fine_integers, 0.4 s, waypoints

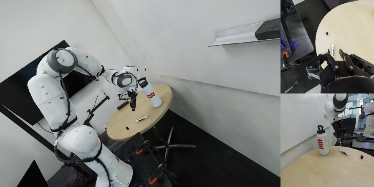R 285 389 138, -45 22 -87, 49 87 -3, 44. Camera 269 -598 598, 12 92 -37, 77 -32 -55
28543,38870,13837,-6788,-25363,-1335,4377

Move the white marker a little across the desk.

29415,39167,5801,-6369,-24931,-1836,4355
